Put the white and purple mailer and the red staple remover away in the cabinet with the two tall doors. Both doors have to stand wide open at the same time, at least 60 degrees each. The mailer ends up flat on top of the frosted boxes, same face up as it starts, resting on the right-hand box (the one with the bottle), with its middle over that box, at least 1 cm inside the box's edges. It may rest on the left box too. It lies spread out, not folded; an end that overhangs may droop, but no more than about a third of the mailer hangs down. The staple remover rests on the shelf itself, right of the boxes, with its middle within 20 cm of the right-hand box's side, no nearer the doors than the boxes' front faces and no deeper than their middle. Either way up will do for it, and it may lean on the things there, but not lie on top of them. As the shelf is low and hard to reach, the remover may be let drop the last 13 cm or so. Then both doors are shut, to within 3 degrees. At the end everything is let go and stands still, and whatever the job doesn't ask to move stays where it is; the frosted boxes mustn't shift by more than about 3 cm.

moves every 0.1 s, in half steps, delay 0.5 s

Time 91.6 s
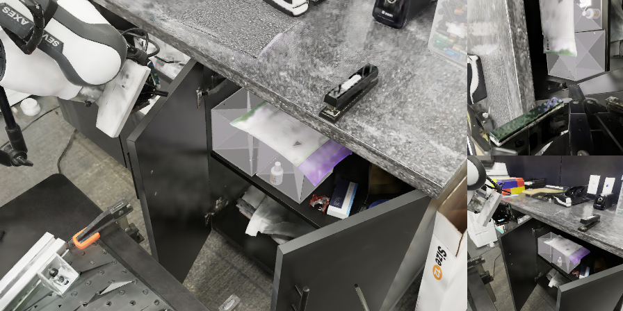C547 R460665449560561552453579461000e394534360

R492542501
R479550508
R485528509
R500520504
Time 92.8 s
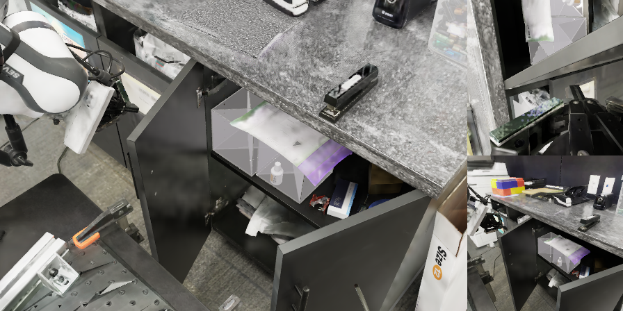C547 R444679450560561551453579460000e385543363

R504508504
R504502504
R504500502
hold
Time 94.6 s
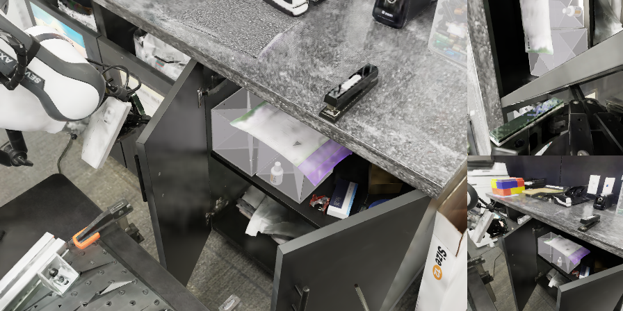C547 R453683446562559551455581462000e388546365

R541502485502502496500
R545502490504502496500
R547502490504504496500
R547504492502502496500
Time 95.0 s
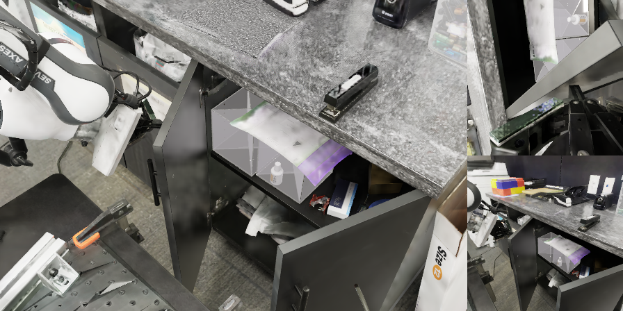C547 R459682443564557552456582464000e390546366

R547502494502502496500
R548502498504502496500
R548504498504502496500
R548506502502502496500
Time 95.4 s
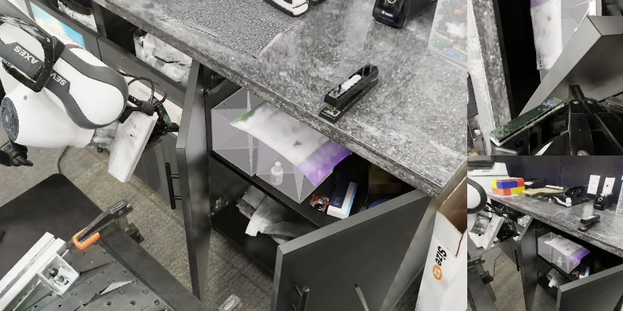C547 R468683440566554552457584467000e393547367

R550506504502502496500
R550506506502502496500
R550506508502502494500
R547508510
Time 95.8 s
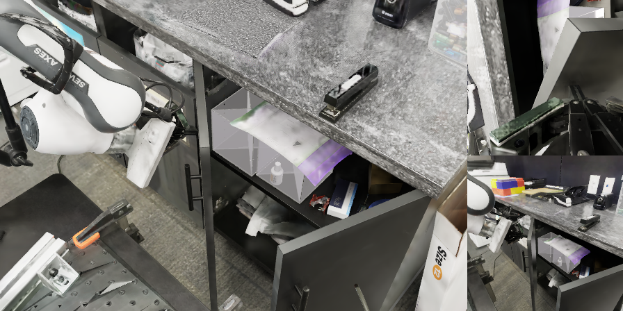C547 R477683439568552552459585469000e396549368

R547508512504502496500
R551508514504502496500
R561506517504502494500
R569506521505504492500
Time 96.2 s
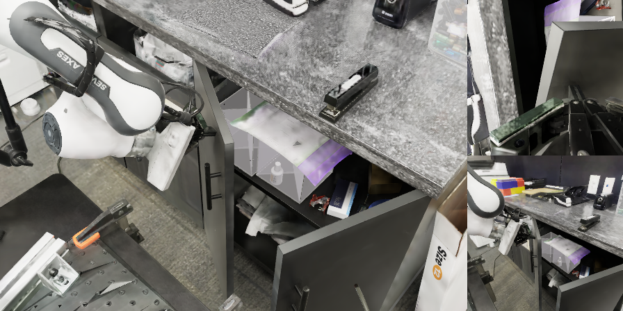C547 R488684440570549552461587471000e400553371

R563510519502504494500
R540512523
R536512525502502496500
R542512523
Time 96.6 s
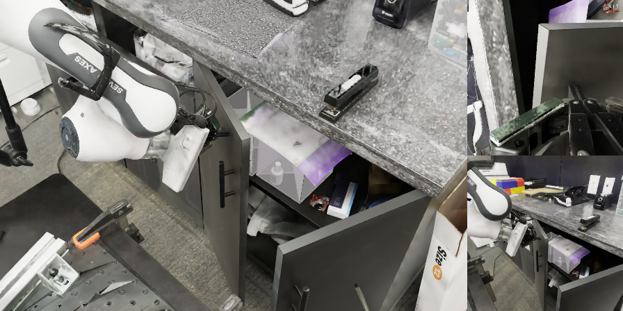C547 R493686442571547552462588473000e403557372

R540514521502502496500
R532512523
R530512524500502496500
R526512522
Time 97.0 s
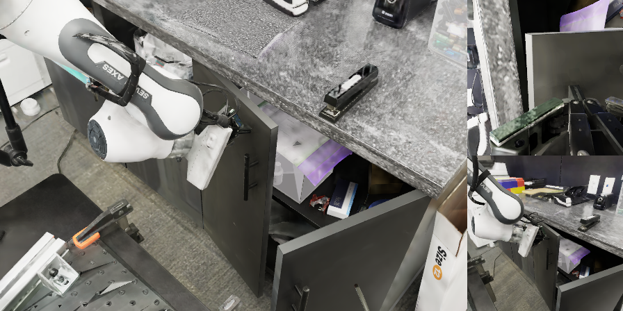C547 R505688446574543552465590475000e410564374

R527512518502502496500
R510502501
R495492488
R473478466
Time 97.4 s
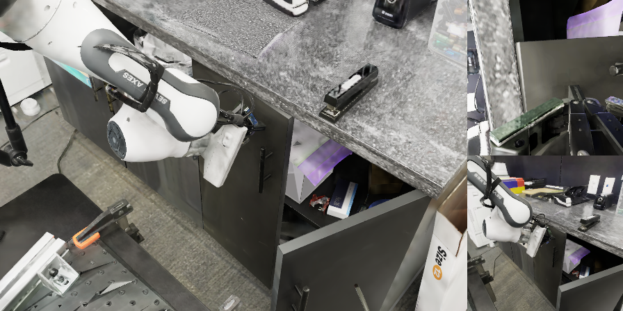C547 R513690451575540552467592477000e415570375

R464468449500500502500e468438493
R468468445e471438492
R470440451491500511500
R470416453484500521500
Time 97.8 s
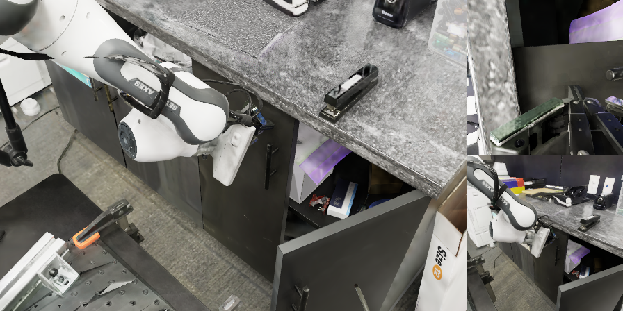C547 R516692453576539552468592478000e417573375

R470388453480502530500
R474386454480500530500
R484444473487500517500
R495486492
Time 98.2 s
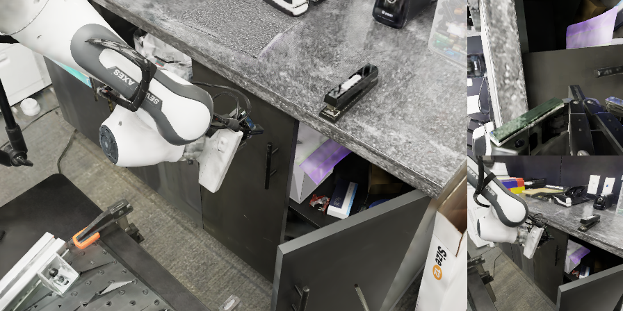C547 R509685443575542551465591476000e412558372

R498518502
R496510504
R502492502
R502496496
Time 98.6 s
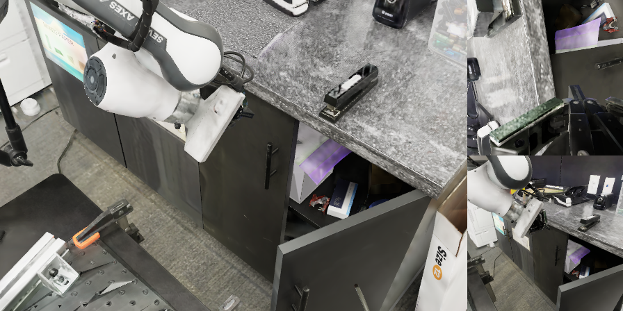C547 R504666435566561545449579466000e413540366

hold
hold
hold
hold
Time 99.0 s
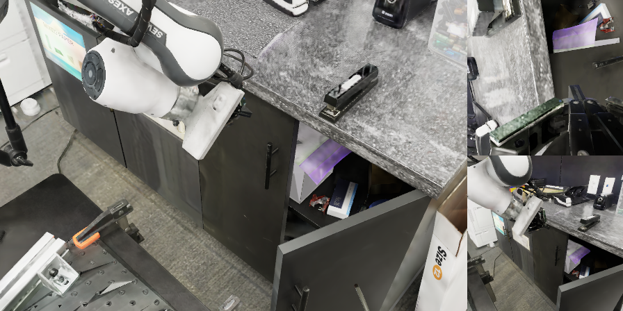C547 R503666435566561544449579466000e413539365

hold
R502500500e502500500
R504502496e506500498
R507504493500504502500e510498499
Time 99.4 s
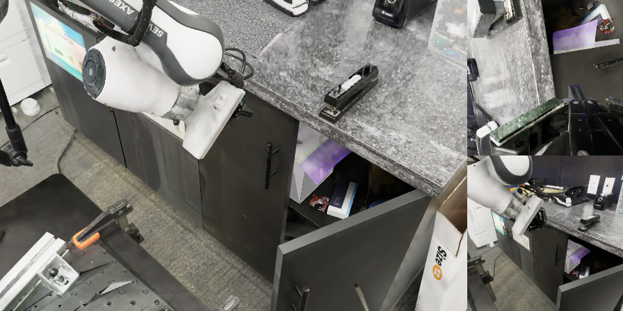C547 R503666435566561544449579466000e413538365

R509508487500508502500e516498497
R511508485500510502500e520496496
R514508481500512504500e525494494
R518508475500514504500e529492492
R518510473498516506500e533492493
R518512471498518506500e535492491
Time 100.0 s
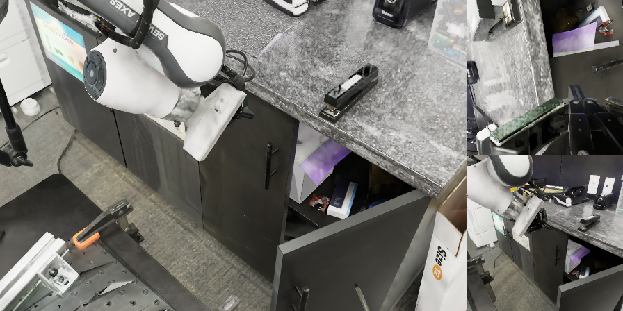C547 R504667433567562542448579467000e415538365

R520510472498518506500e537490489
R523510468497520508500e539490487
R525510464497522510500e541490485
R525510464495522510500e541490483
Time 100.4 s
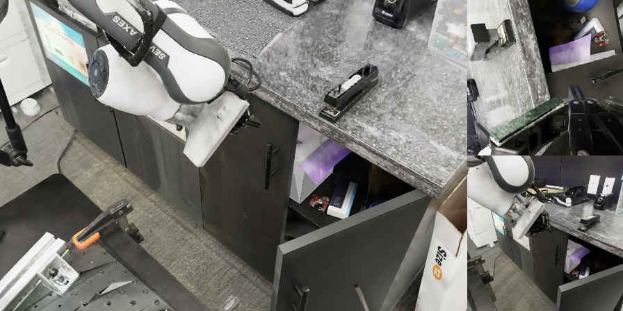C547 R508669428569564535443577472000e419537364

R525508464495522512500e542488481
R525506462497524512500e542488479
R527504460497524514500e544488475
R527504460497524516500e544488473
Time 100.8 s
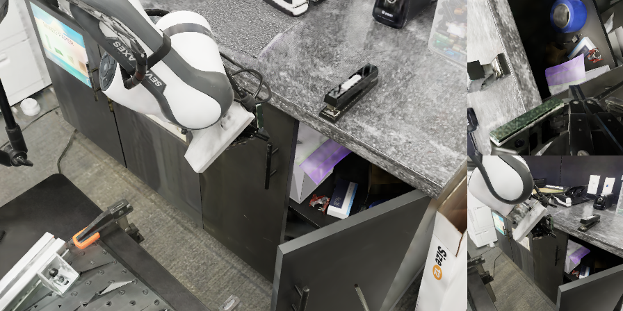C547 R513672421570568523435574481000e427536362

R527504460497524516500e544488471
R525502458499522518500e540488471
R525500458499522518500e539486469
R527496458500522520500e539486467
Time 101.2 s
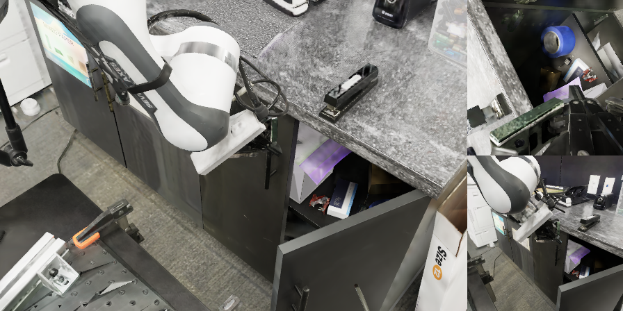C547 R519673413567574510427568491000e435534358

R525496458502522522500e539486465
R524496456504520522500e535486465
R523494458504520522500e533486463
R523492460506518521500e531486462
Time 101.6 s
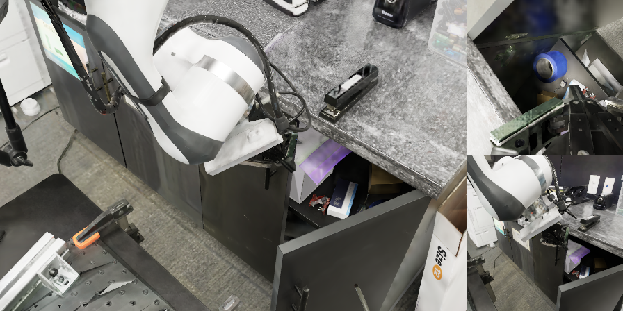C547 R524674405560580499420560502000e442532354

R521492460508518521500e529486462
R521490460510516521500e527486462
R519490459510514521500e525486462
R519488463513514517500e523488462
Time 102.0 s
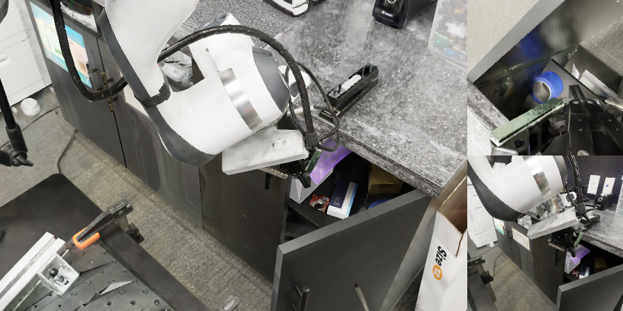C547 R530674395546588492413547517000e449530347

R517488463513514515500e519488463
R517488465513512515500e517488465
R517488465515510515500e515490465
R514488469515510513500e513490467
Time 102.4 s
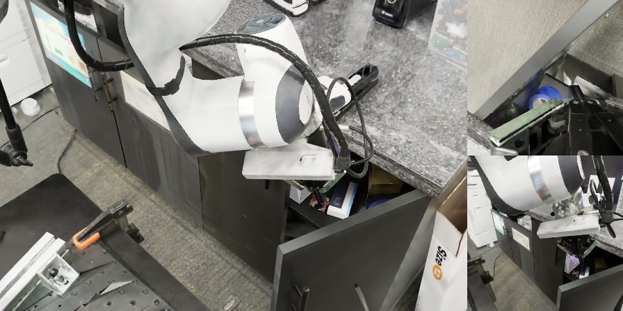C547 R535673385530595492411531532000e456527339

R512486471515510509500e511488469
R512486473513508507500e508490471
R510488477513508507500e508490473
R512488479513508507500e506492474
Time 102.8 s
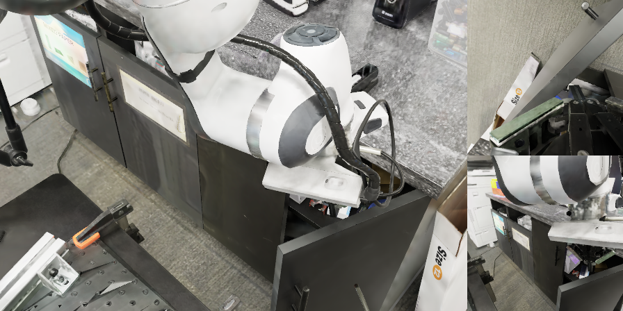C547 R539671377519598498412518543000e460525332

R510490481512506505500e506492478
R507488485510504503500e502492480
R505490486508504503500e501492484
R507490491508504501500e501494486
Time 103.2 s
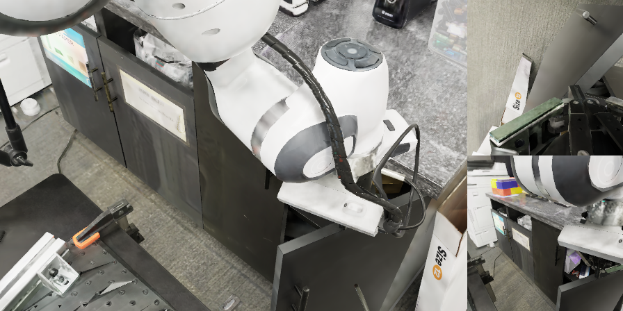C547 R541669371514599505414510550000e462524327

R504492494e501496490
R502494498e501496492
R502496500e500498496
R504496500
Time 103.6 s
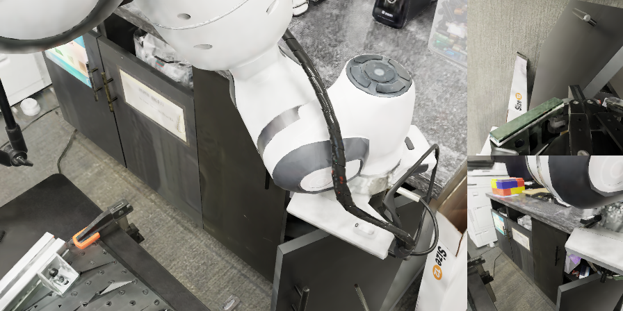C547 R543668367510599511416503555000e463523323

R504496500
R504496500
R504496500
R502496500
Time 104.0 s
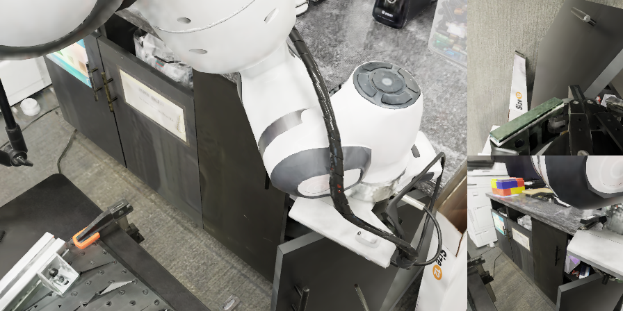C547 R543667365510599514417500556000e463522321

hold
hold
hold
hold
R500530500
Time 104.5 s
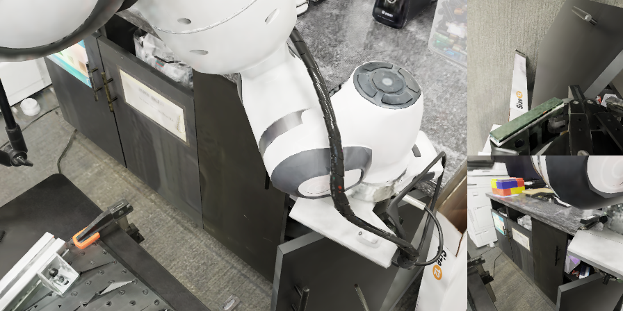C547 R544667365510598514417501556000e463522321

R500560500
R502564500
R505552508
R501540514
R494532520
R492518519
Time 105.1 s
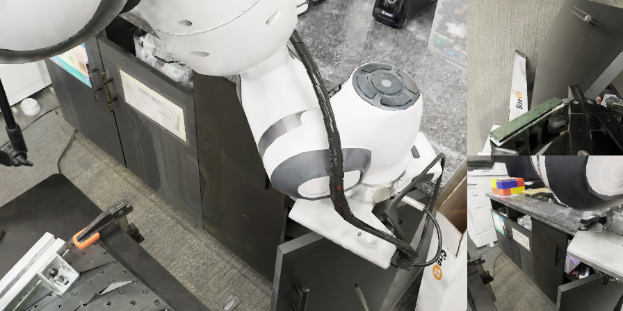C547 R543672365510599514417501556000e465524322

R486496523504502498500
R478494520506504498500
R475502516506504496500
R474502518506504496500
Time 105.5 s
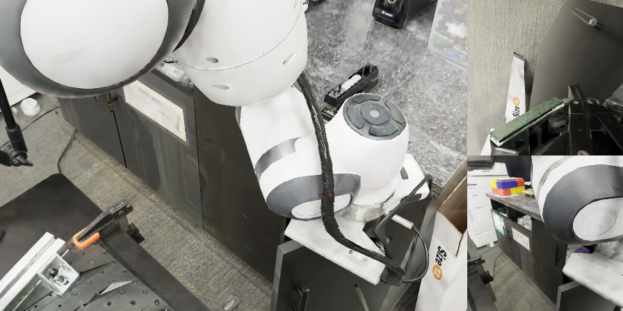C547 R542680367510599514417501556000e469530324

R476500520506504496500
R476500520506502496500
R478500524506504494500
R478502530506504494500
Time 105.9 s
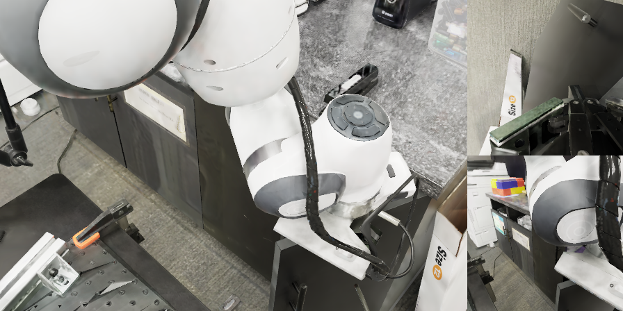C547 R539681371512598516418500557000e469531325

R477502534506504494500
R477504534506504494500
R481506537508506495500
R481506541509506493500
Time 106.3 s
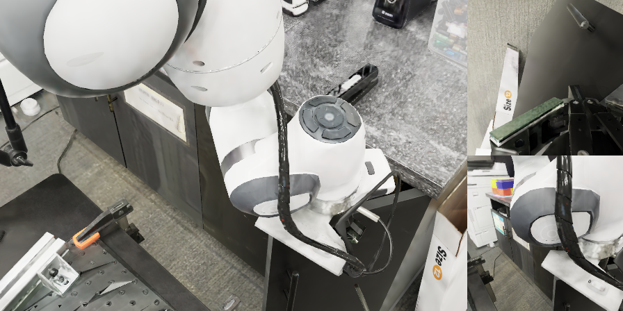C547 R534681375516597520420500560000e469530325

R482506547509506493500
R482506547509506493500
R486506549509506493500
R492508550509506493500
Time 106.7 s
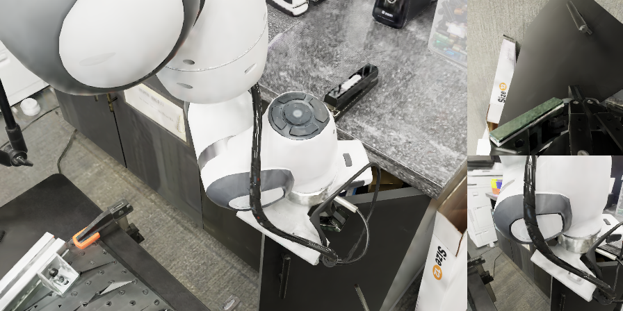C547 R530681382520595525422500562000e469531327

R494510552507506493500
R496510554507506493500
R498510556509506493500
R500512554509506493500
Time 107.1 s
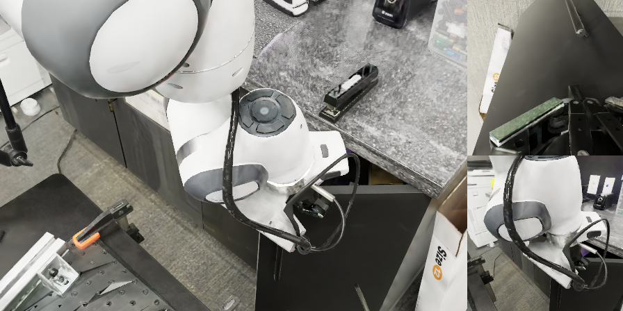C547 R526681392526592530424500565000e469535330

R506512553509506493500
R508512557507506491500
R509510569509506491500
R510510581511504491500
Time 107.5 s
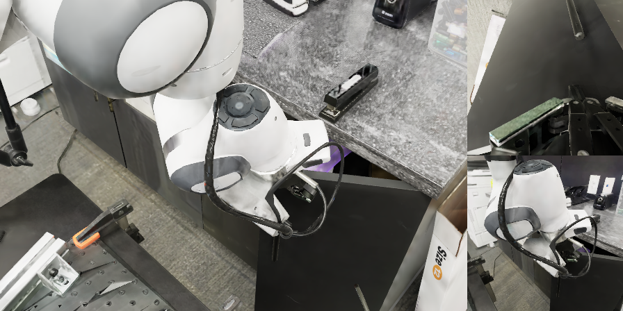C547 R525682401531589533427500568000e470539335

R513514569509504493500
R521516544505506492500e485540539
R523516542505506492500e481540541
R516514551507506491500
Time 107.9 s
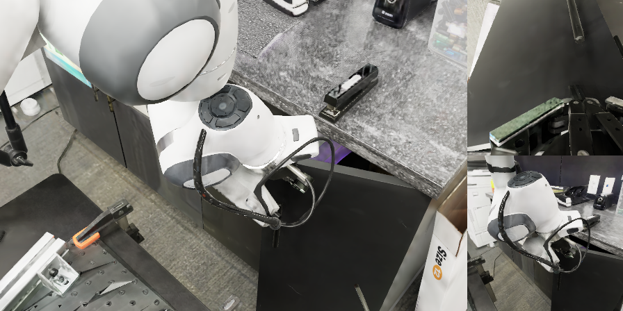C547 R525684410538585536430501571000e470545340

R517516541505504492500
R524516532503504492500
R524514532502504494500
R517514535504504494500
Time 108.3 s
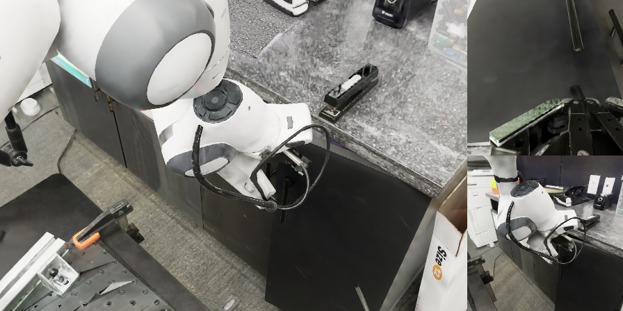C547 R529686425544580540433500574000e467554348

R514514527502504496500
R517508517502504496500e480522521
R496496494
R474490476
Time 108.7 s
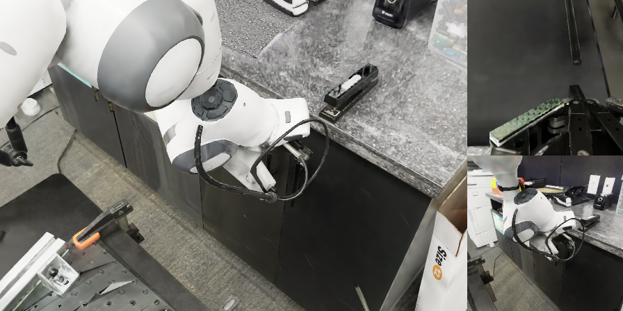C547 R531688432549577542435500576000e464561353

R454470448491498509534
R449454440484498519534
R443442435478500524540e451374484
R441446435478500522540
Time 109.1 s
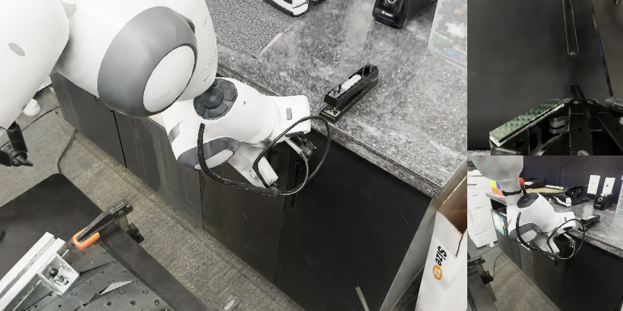C547 R534689437552574543437500577000e462563356

R463474461487500513540
R491494485496500504537
R508512495498502498527
R504508498498500498517
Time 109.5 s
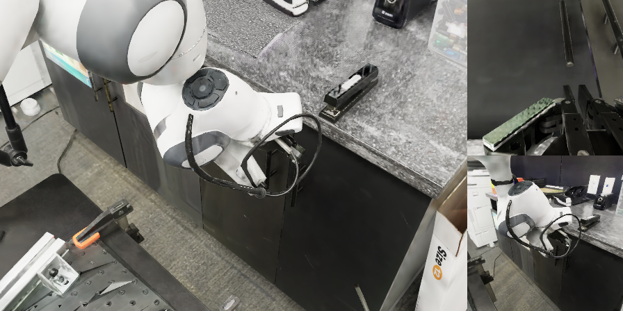C547 R524681425543582537436500577023e459550354

R500500504500500498507
hold
R504502496
hold
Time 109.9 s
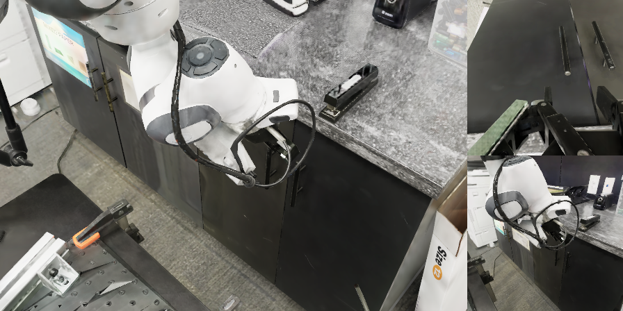C547 R519677420538587532436500577058e453539352

R496502502
R500500500
hold
hold
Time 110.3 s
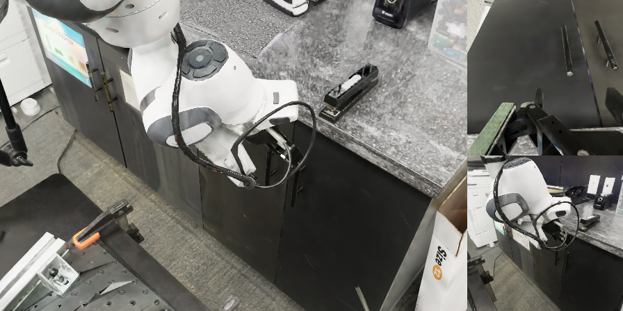C547 R520678420539586531436501577070e453540353

hold
hold
hold
hold
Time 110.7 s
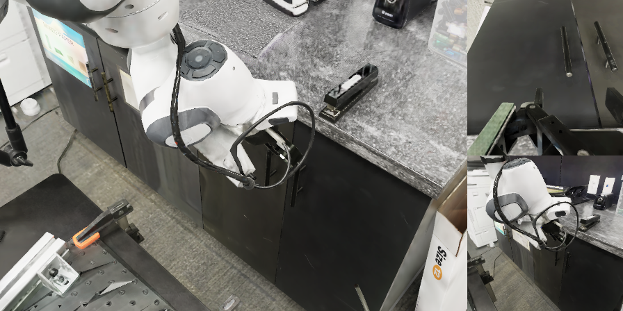C547 R519678421539586532436501577070e452540353

hold
hold
hold
hold
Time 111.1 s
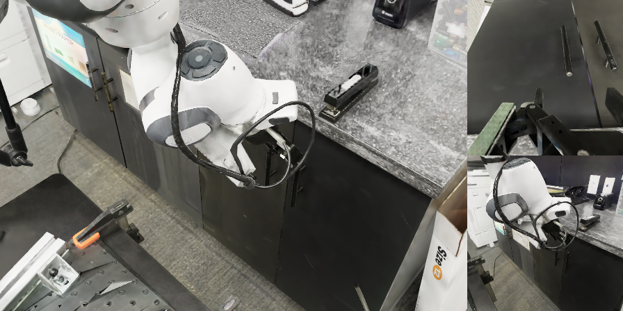C547 R519678421539586532436501577070e452540353

hold
hold
hold
hold
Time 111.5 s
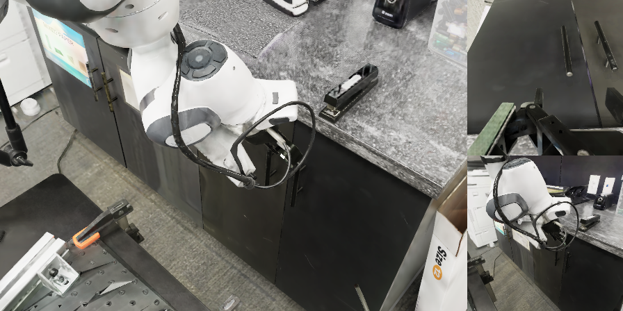C547 R519678421539586532436501577070e452540353

done
